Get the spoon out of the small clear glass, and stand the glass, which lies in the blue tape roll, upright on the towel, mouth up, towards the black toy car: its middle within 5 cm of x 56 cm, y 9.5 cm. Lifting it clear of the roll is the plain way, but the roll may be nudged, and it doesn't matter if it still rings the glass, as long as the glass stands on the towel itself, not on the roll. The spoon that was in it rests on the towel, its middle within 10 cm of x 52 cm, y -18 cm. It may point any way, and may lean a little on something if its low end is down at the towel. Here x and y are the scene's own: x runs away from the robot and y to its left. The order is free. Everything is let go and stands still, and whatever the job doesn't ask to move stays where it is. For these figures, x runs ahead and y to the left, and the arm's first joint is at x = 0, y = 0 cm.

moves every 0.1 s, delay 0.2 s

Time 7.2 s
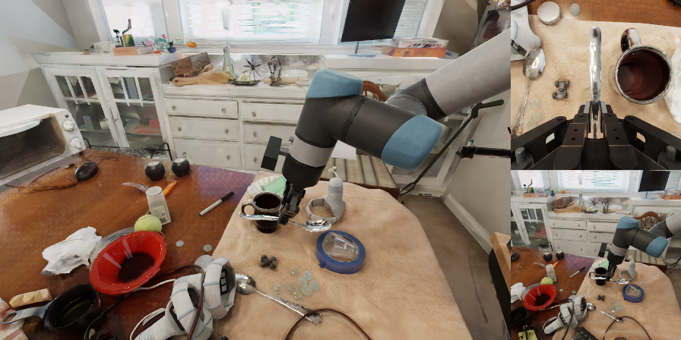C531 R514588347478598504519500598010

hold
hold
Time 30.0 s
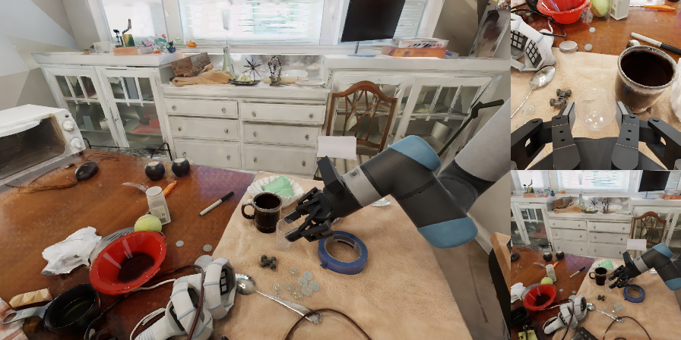C531 R518596346426568505507500600047

hold
R501501501500500500525
R501500501500500500525
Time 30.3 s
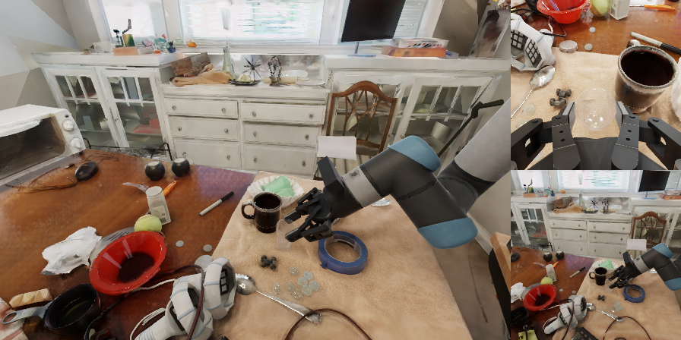C531 R518596346426568505507500600047

R501500501500500500525
R500500500500500500525
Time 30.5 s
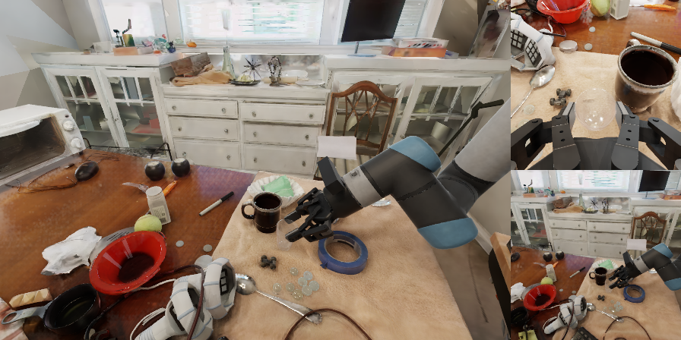C531 R518596346426568505507500600047

R503496500500500500525
R506491499500500500509
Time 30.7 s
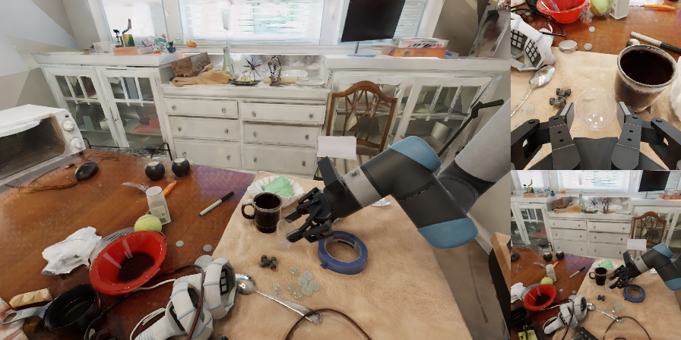C531 R518596346426568505507500600069

R509486499500500500513
R511481499500500500513
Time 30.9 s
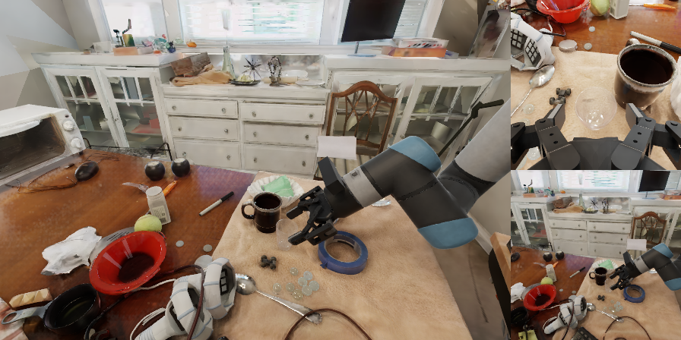C531 R518596346427568505507501600072

R512479499501500500509
R512478499501500500509
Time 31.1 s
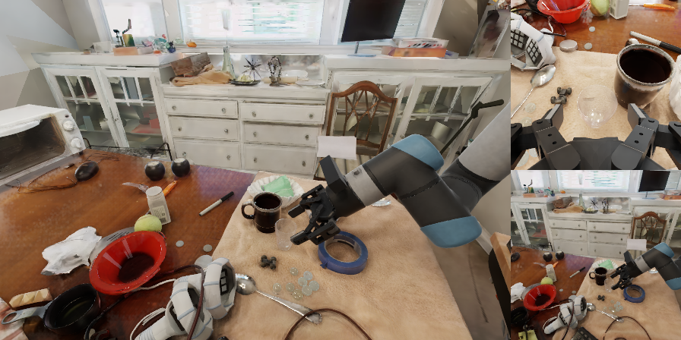C531 R520594346427568505508501600080

R513477499
R513477499
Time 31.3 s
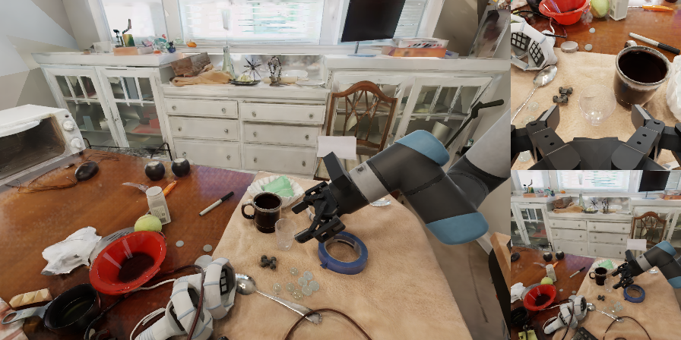C531 R521592346427568505508501600085

R513476499
R511480500
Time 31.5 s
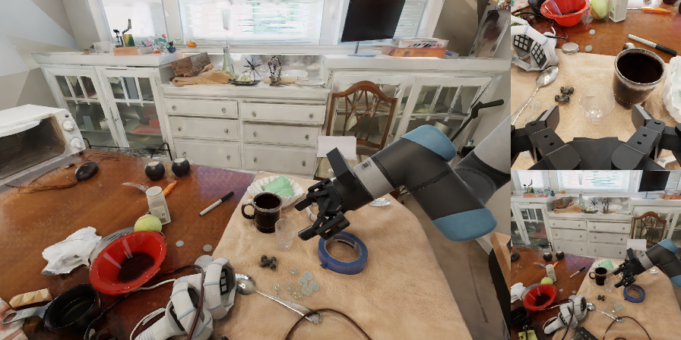C531 R523590346427568505508500600085

R508485500
R505490500
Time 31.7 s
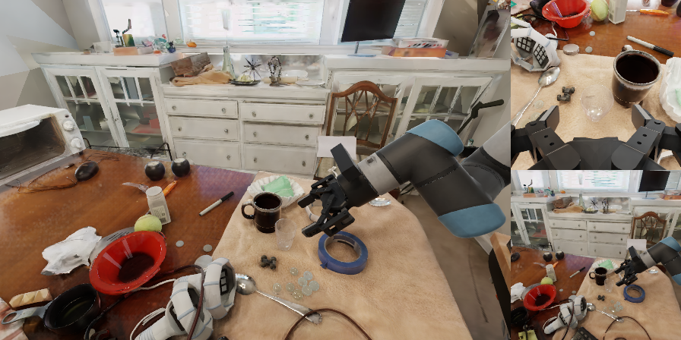C531 R524587346427568505508500600085

R502493500
R501495500
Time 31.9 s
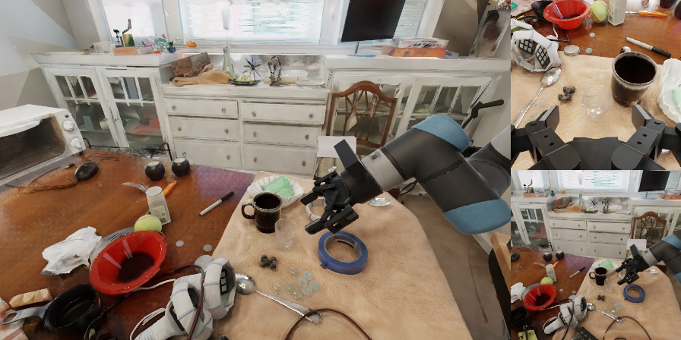C531 R525586346427568505508500600085

R500497500
hold
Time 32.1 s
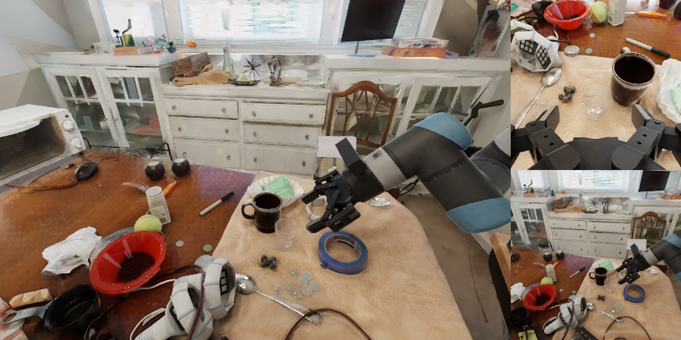C531 R526585346427568505508500600085

hold
hold
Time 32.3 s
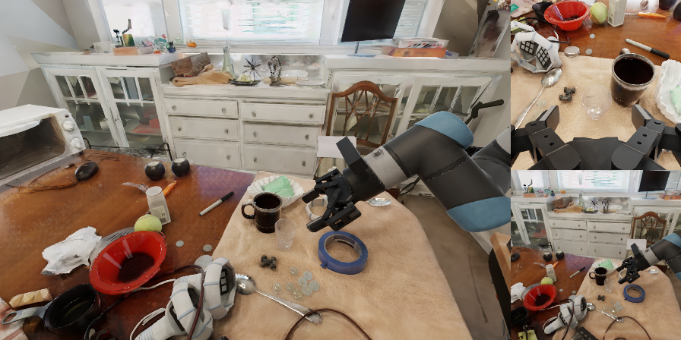C531 R526585346427568506508500600085

hold
hold
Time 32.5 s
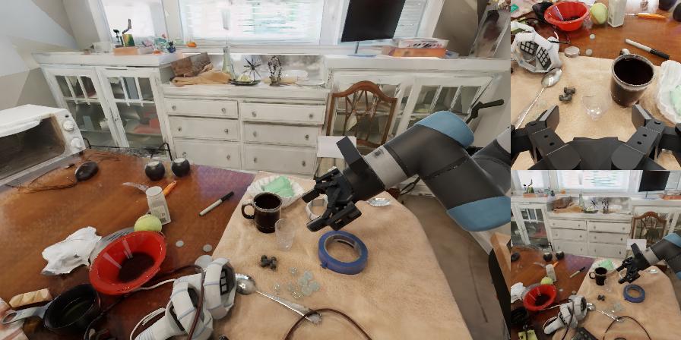C531 R526585346427568506508500600085

hold
hold
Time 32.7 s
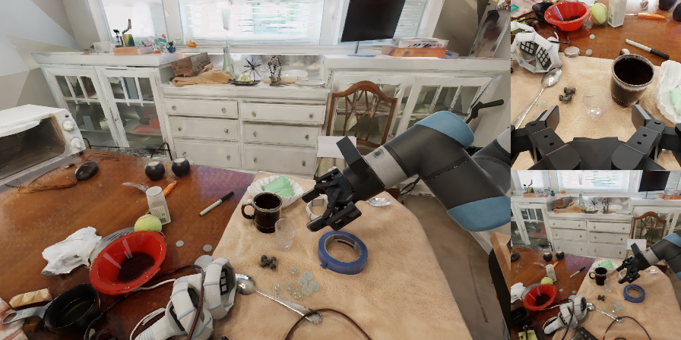C531 R526585346427568506508500600085

hold
hold
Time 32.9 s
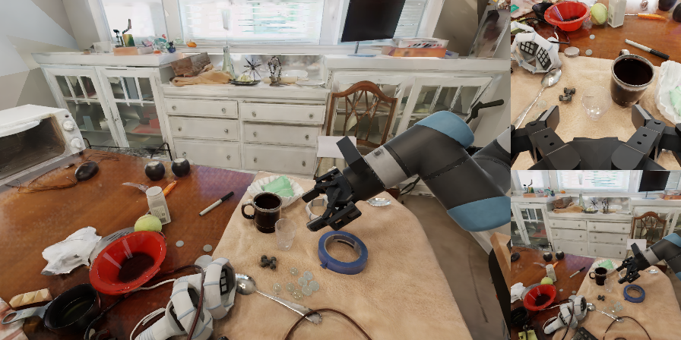C531 R526585346427568506508500600085

hold
hold
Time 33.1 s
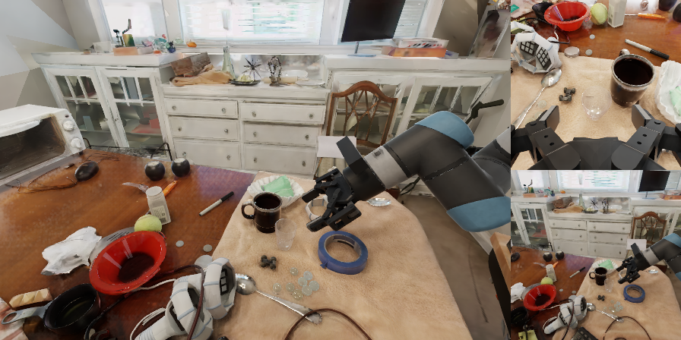C531 R526585346427568506507500600085

hold
hold
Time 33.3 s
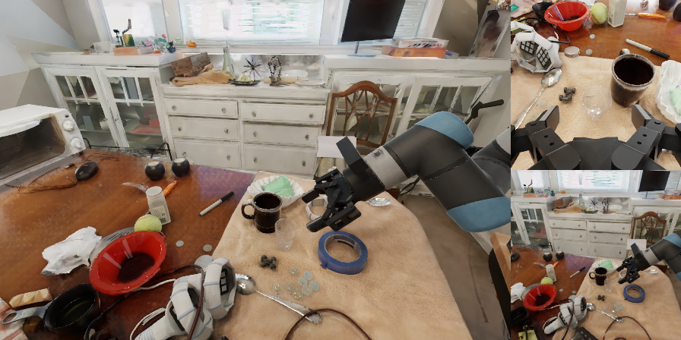C531 R526585346427568506508500600085

hold
hold
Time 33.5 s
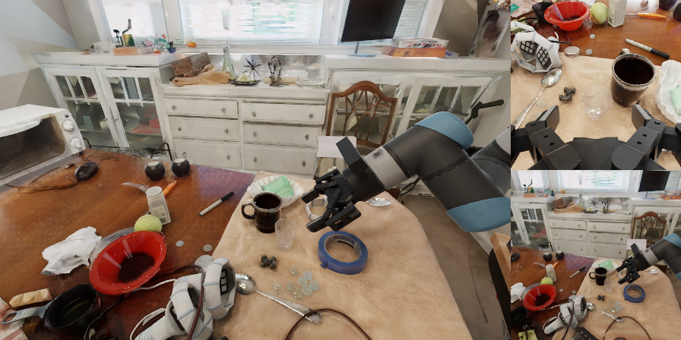C531 R526585346427568506508500600085

done
